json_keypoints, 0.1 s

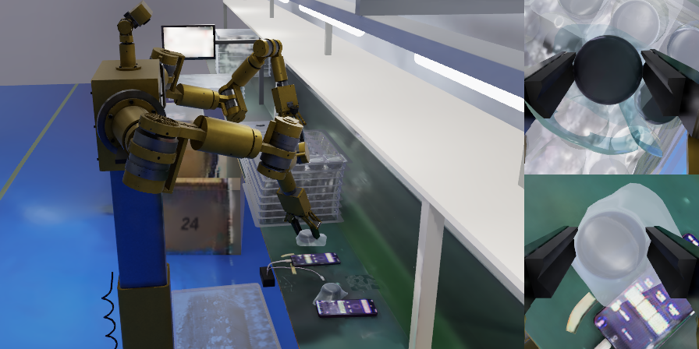R 494 67 60, 35 36 -86, 74 -67 2, 56. L 515 424 264, 17 -29 -94, -86 -50 0, 56. Camera 83 -1766 958, 13 93 -34, 99 -14 0
{"right": {"points": [452.2, 23.8, 163.5, 466.3, 92.5, 59.1, 522.3, 41.7, 60.6]}, "left": {"points": [494.1, 459.5, 377.1, 481.9, 405.2, 264.2, 547.2, 443.4, 264.1]}}

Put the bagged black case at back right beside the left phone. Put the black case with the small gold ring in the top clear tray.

{"right": {"points": [428.4, 50.7, 156.5, 445.6, 115.2, 52.6, 490.3, 77.6, 53.0]}, "left": {"points": [494.1, 459.5, 377.1, 489.4, 409.6, 264.2, 539.8, 439.0, 264.1]}}
